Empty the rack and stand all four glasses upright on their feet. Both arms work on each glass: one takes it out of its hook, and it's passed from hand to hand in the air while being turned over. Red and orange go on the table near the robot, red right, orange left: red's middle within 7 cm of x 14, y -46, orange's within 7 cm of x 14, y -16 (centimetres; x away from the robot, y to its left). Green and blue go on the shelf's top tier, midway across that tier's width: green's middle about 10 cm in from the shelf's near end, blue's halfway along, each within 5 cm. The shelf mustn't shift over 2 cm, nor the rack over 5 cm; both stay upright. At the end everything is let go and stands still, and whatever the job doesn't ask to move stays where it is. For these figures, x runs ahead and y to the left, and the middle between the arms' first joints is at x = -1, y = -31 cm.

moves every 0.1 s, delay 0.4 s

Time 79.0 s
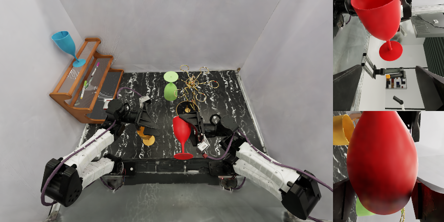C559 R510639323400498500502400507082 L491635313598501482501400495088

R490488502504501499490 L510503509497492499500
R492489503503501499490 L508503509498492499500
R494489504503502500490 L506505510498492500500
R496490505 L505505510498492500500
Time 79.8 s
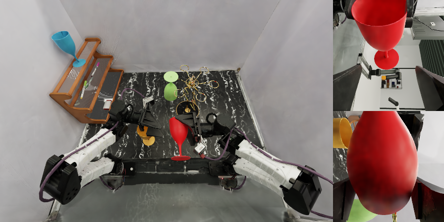C559 R507637322400500497500400500082 L494634313598501482500400499088

R498494503 L502501505499496500500
R499498501 L501500502
hold
hold
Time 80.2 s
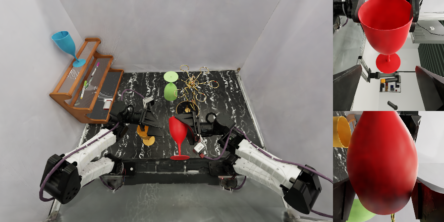C559 R506635323400500499500400499082 L495636315599501487501400501088

L499500498
L499499498
L499499498
L499499498
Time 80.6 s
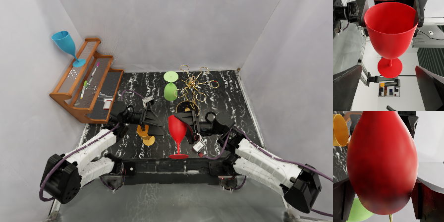C559 R506635323400500499500400499082 L495636316599501489501400501088

L499499498
hold
L505498497
L512498496
L524497493
L533495495500500500500
L535495500
L534493507501496500500
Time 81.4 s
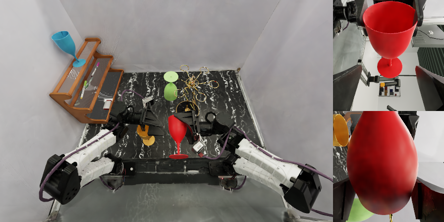C559 R506635323400500499500400499082 L497635313599501487501400501088

L528492510503494499500
L525491510504494498500
L521492509504495498500
L519491509504496498500
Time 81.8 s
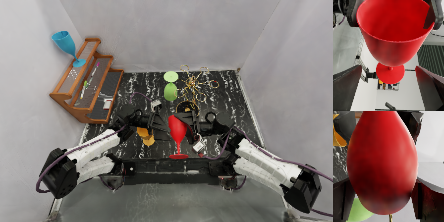C559 R506635323400500499500400499082 L506637310599502483503400504088

L514490509505497497500
L510491509505497497500
L506492508505497498470
L505492508504497498470
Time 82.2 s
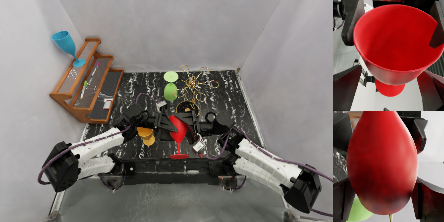C559 R506635323400500499500400499082 L510637310599503485503400505088

L505494507503497499477
R500497501 L505496507503497499484
R500497501 L505496507503497499484
R500497500 L504496506503498499484
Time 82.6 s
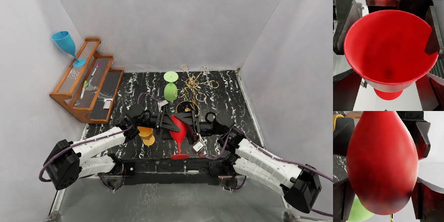C559 R506636323400501499499400500082 L512635310599501486502400503075

R500498500 L503497505502498499490
R500498499 L503497504
R500499498500498500514 L502498503
R499499498500498500507 L501498503
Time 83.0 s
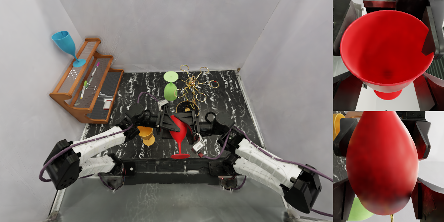C559 R506636324400501501499400500082 L512635311599502486502400503075

R499499497500498500507 L500498502
R499502499 L498498498
R500503500 L497498496
R500503501 L497499495
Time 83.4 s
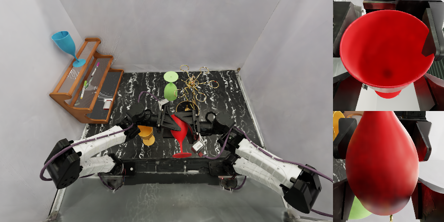C559 R507634324400500500500400498088 L514635313599502489502400501075

R500503501 L497499495
R506503502 L497499495
R513503502 L497499495
R524503503 L492500497500502500490
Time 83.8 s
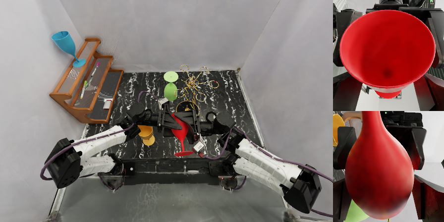C559 R506634323400499499501400498088 L514635313600501490501400500075

R533506505498503499500 L487501498
R540508508497505498500 L484505501503500501490
R544512508496506498500 L483511504505498502490
R533518506494504497500 L488516504504497503490
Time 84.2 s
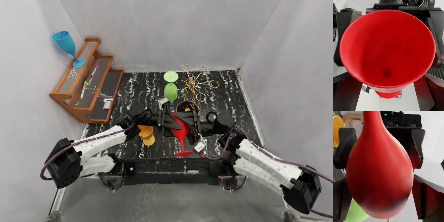C559 R510633324400499499501400498088 L513634312599500488500400499075

R530525510491507496500 L495523504508496505490
R531527512490510497500 L501527505512495505490
R527524512490510498500 L502525506511495505490
R531523518490515499500 L509529507514493506490
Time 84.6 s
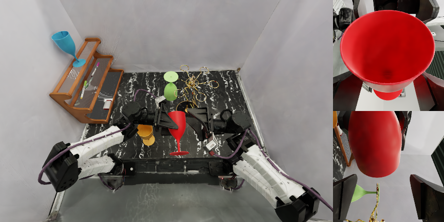C559 R522628327400496508503401490089 L510632313599499489498400494075

R530524521489517499500 L516532509518490507490
R536523525490522500500 L522536510521489508490
R540523529490525501500 L525538513524488509490
R540524529490526502500 L525538517525487510490
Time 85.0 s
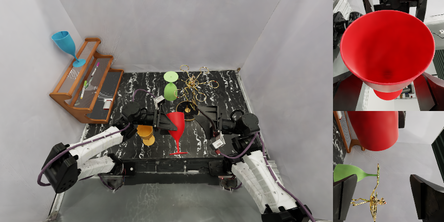C559 R531629330402496518502401489089 L510635314600501492499402482075

R542524530489527502500 L524535518526486509490
R545523530490529503500 L523530519528486509490
R548522530490530503500 L523526520529486509490
R551522529491530504500 L523523520530486509490
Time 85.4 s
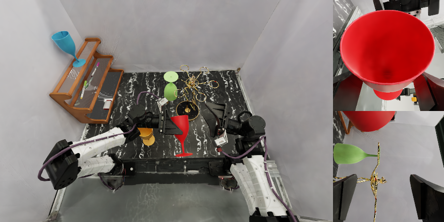C559 R541629336407496537500401489089 L517643314600506499505408462075

R553523528491530504500 L523520520530487508490
R555523526491530504500 L522518520530487508490
R555522524492530504500 L522516521530487507490
R541521518492522504500 L516507519524489504490
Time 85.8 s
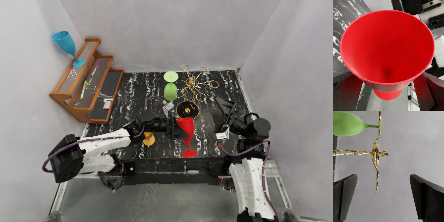C559 R552629342419495559499401489089 L524651316599513510516420443075

R542521517493522504500 L516503518525489504490
R546521517492524504500 L516502518526489504490
R542521515492521504500 L514499515522491502490
R547521515492523504500 L515502515522491503490
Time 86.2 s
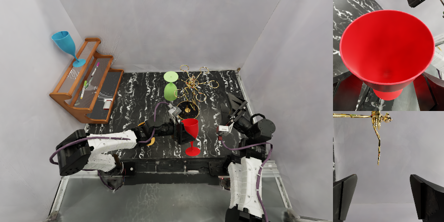C559 R566630348437494577498400491089 L530659318596519520528437427075

R550520514493524504500 L515501516523490504490
R544519512494521503500 L513498514520491503490
R548517510495523502500 L515499512522492504490
R550514509496524502500 L514500514523490504490
